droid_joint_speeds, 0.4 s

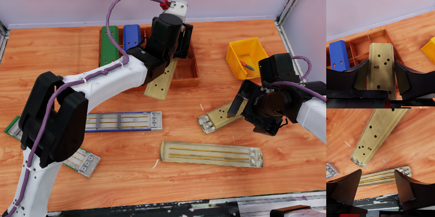R joints 9 81 55 -42 4 36, 286 -250 92, 38 -1 -92, -43 -88 -17, 82. L joints -38 133 106 5 -20 -7, 547 -49 138, 90 -26 -35, -28 -96 0, 63. Camera 7 -1 697, 46 -2 -89, -1 -100 2

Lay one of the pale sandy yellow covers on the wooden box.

[0.12, 0.33, 0.33, -0.27, 0.22, 0.56, 0.06, 0.11, 0.46, 0.78, -0.39, -0.32, -0.15, 0.74]
